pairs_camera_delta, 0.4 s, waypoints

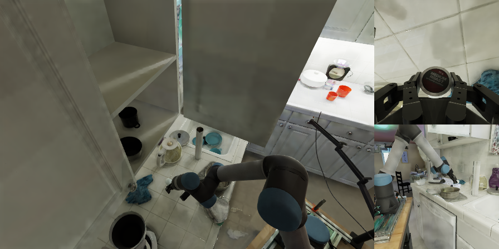R -90 347 1095, -38 33 86, -69 52 -50, 45. Camera 1096, 0 -69 -72

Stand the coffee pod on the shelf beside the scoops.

position x=+14 y=-60 z=-69 rotation rx=+9.5 ry=-2.5 rz=-19.9 grip=-40
